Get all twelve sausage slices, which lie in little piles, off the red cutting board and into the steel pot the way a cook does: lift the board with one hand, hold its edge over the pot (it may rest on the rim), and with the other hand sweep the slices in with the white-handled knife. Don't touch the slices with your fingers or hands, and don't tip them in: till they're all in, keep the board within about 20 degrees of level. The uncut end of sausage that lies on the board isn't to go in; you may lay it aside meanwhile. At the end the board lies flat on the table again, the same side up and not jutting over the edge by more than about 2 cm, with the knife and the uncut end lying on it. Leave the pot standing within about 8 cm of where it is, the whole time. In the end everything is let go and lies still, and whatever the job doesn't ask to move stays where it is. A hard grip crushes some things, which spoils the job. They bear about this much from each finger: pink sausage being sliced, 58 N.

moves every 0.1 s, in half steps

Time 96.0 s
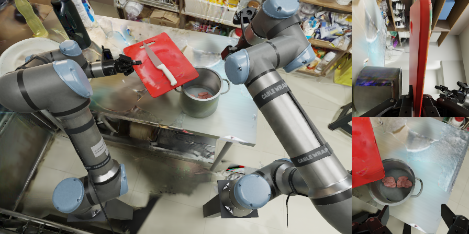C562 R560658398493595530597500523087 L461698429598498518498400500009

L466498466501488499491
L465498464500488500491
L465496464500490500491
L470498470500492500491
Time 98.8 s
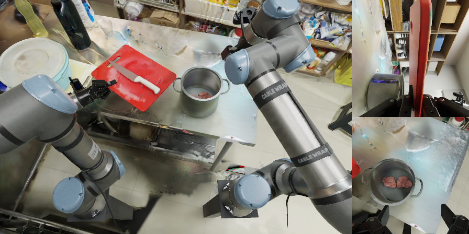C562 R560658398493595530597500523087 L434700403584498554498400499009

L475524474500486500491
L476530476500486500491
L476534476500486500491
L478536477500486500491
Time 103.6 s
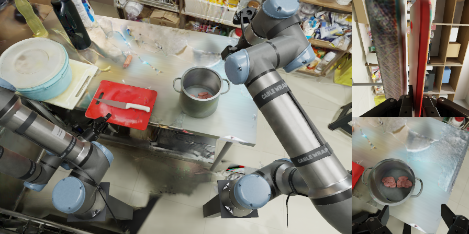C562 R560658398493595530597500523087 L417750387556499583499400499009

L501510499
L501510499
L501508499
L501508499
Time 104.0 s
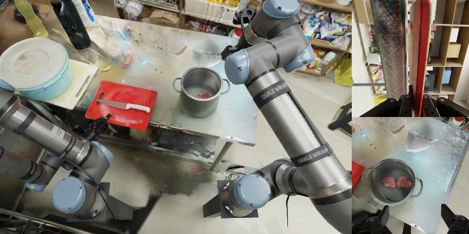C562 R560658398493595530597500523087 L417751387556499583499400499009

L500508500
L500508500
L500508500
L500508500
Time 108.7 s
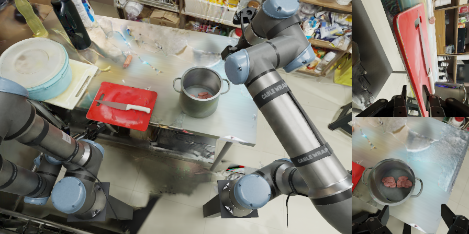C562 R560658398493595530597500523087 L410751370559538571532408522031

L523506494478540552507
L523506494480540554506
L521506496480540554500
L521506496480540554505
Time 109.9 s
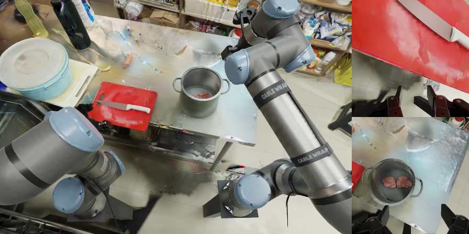C562 R560658398493595530597500523087 L419754367541587526589455509046

L518502499480540554500
L518502499480542554505
L518504499480542554500
L518504499480542554505
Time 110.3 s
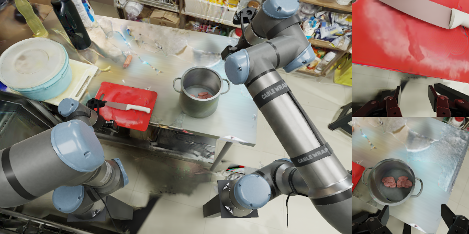C562 R560658398493595530597500523087 L421755367524596512597476496050

L518504499481540552500
L517504503484536547500
L517506509486530540500
L514508517490522527500
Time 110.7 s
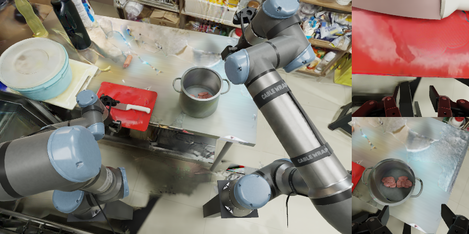C562 R560658398493595530597500523087 L423755367506600502598495482053

L513510524494514517500
L511510531496508510500
L510508535499504504500
L508506537
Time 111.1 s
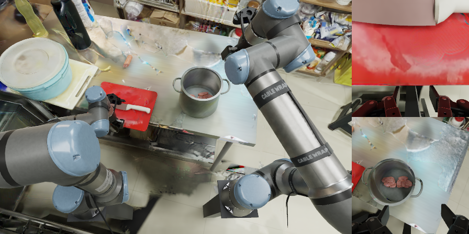C562 R560658398493595530597500523087 L424756370500600500597500478053

L508504537
L510502538
L510500538
L510500538
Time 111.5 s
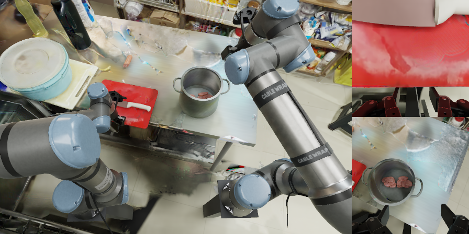C562 R560658398493595530597500523087 L425757374500600500597500477053

L510500538
L510500538
L510500538
L508500537
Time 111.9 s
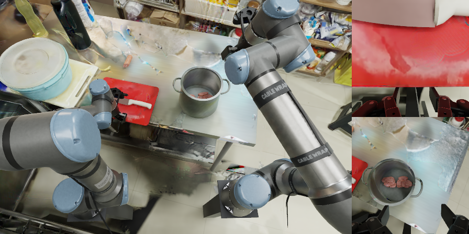C562 R560658398493595530597500523087 L426756379500600500597500477053

L508500534
L506498525
L504496518
L503478509
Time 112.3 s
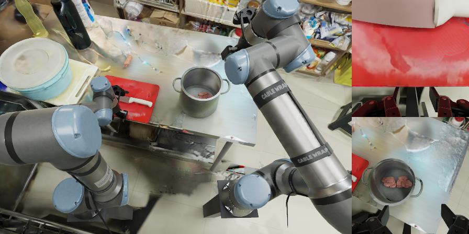C562 R560658398493595530597500523087 L427756382500600500597500477053

L500462500
L498442518
L498426538501502501500
L498436549500502500511
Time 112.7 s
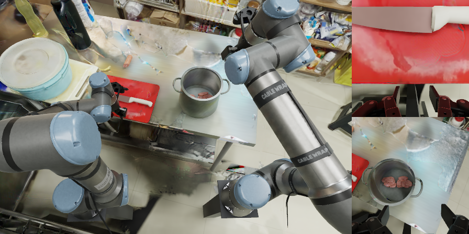C562 R560658398493595530597500523087 L427750384500600500597500477053

L498448555500504500511
L498464555500504500511
L498476552500504500511
L498484549500504500506
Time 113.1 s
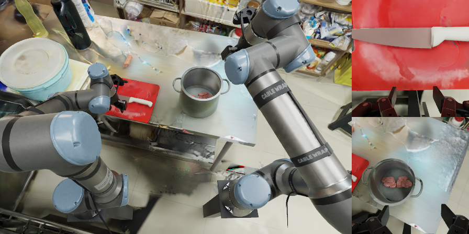C562 R560658398493595530597500523087 L426745390500600500597500476064

L498486549
L498488549
L498488547
L500492548
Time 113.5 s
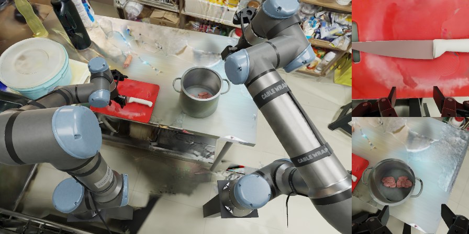C562 R560658398493595530597500523087 L426743396500600500597500475065

L500494548
L501496550
L501498550
L503498548
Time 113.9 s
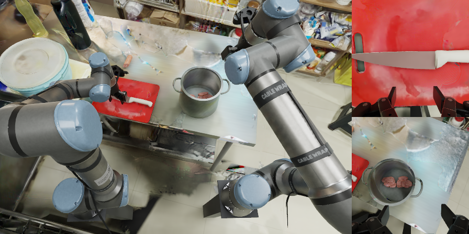C562 R560658398493595530597500523087 L426743402500600500597500475065

L504498550
L504498550
L504498550
L503500551
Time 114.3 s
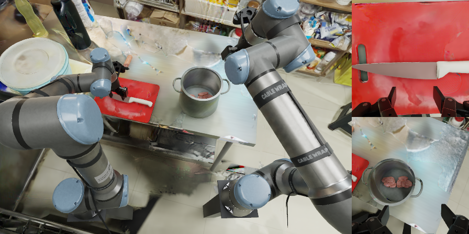C562 R560658398493595530597500523087 L426742408500600500597500475065

L503500551
L503500551
L503500551
L504502550
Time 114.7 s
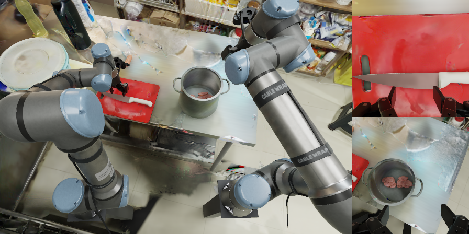C562 R560658398493595530597500523087 L427742414500600500597500475065

L504502550
L504502550
L504502550
L504500550
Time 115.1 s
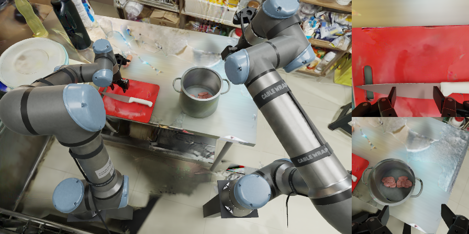C562 R560658398493595530597500523087 L427742420500600500597500475065

L504500550
L503500551
L503502551
L503502551
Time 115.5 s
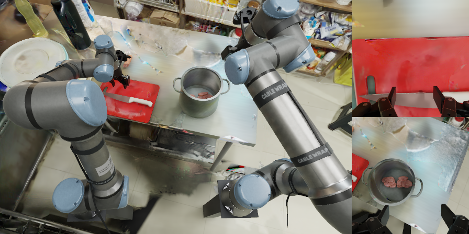C562 R560658398493595530597500523087 L427742426500600500597500475065

L505502551
L505502551
L505502551
L504500550
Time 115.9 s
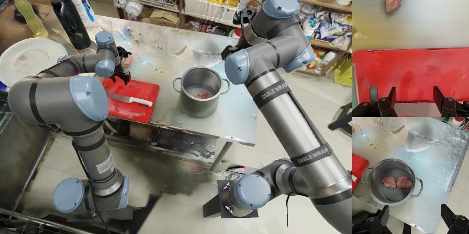C562 R560658398493595530597500523087 L428742432500600500597500475065

L504500550
L504500550
L504502550
L503502551
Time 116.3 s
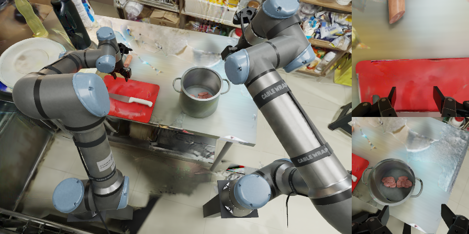C562 R560658398493595530597500523087 L428742438500600500597500475065

L503502551
L503502551
L504502550
L504502538
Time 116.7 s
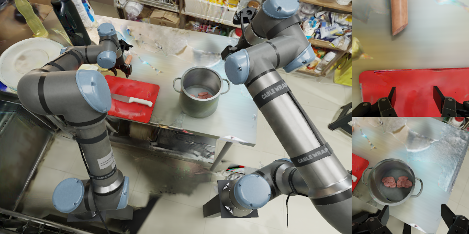C562 R560658398493595530597500523087 L428742444500600500597500475065

L504502538
L504502538
L504502544
L504502547
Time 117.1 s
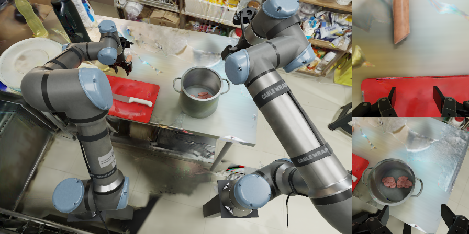C562 R560658398493595530597500523087 L428742448500600500597500475065

L504502550
L504502550
L504502550
L504502550
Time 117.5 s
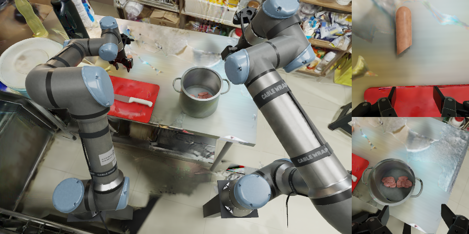C562 R560658398493595530597500523087 L429742454500600500597500475065

L504502550
L504502550
L504502550
L505502551
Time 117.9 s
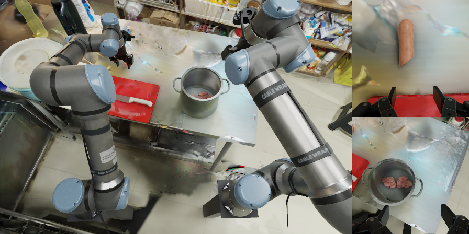C562 R560658398493595530597500523087 L429741460500600500597500475065

L505502551
L505502551
L504502550
L504502547
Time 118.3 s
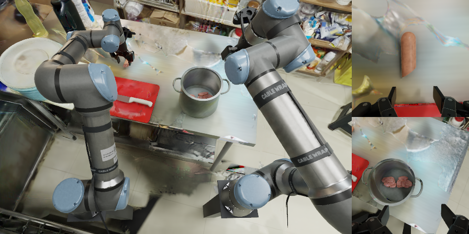C562 R560658398493595530597500523087 L429741466500600500597500475065

L504502538
L503502534
L503504531
L503504531
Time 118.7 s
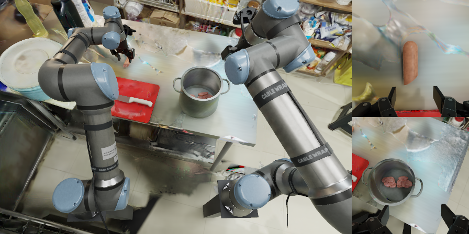C562 R560658398493595530597500523087 L430741471500600500597500475065

L503504528
L503502528
L503502525
L503502523
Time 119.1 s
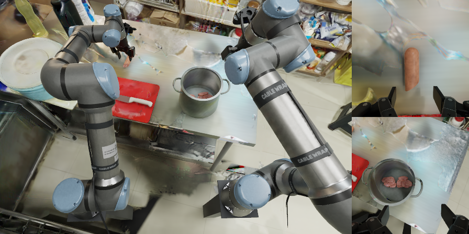C562 R560658398493595530597500523087 L430741474500600500597500475065

L503504520
L503504520
L503504517
L501504516
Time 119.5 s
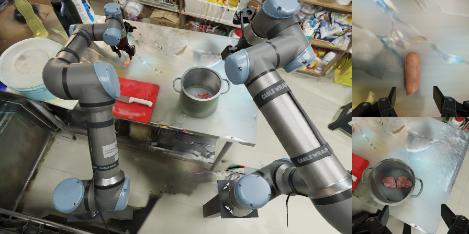C562 R560658398493595530597500523087 L430741476500600500597500475065

L503504514
L503502511
L503502511
L501502510
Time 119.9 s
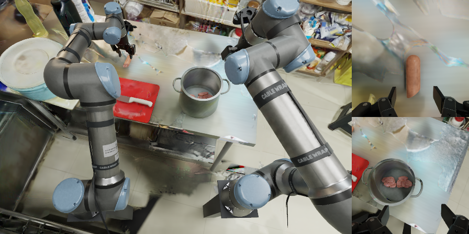C562 R560658398493595530597500523087 L430741478500600500597500475065

L501504510
L503504509
L503504509
L501504507
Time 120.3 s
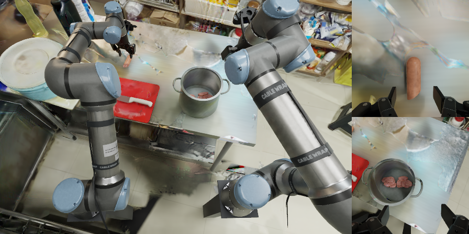C562 R560658398493595530597500523087 L430741479500600500597500475065

L501504507
L501504507
L503504509
L503502509
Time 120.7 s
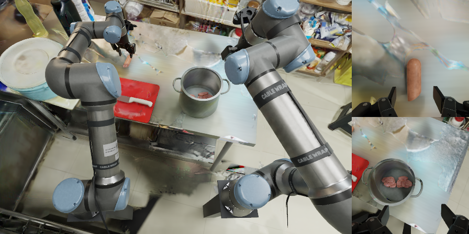C562 R560658398493595530597500523087 L430741480500600500597500475065

L503502509
L501502507
L501504504
L503504503
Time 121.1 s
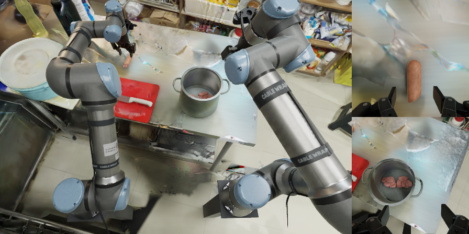C562 R560658398493595530597500523087 L430741480500600500597500475065

L501504501
L501504501
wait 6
L500504500
L500510500
